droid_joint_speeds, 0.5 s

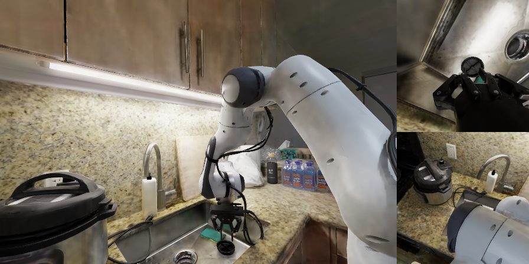R joints -4 30 -16 -131 22 158 18, 471 -206 64, -2 -1 -100, 84 55 -2, 40. Camera 35 401 541, 70 -71 1, -71 -70 -3

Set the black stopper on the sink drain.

[-0.04, 0.07, 0.04, 0.03, 0.03, 0.04, -0.02, 0.53]
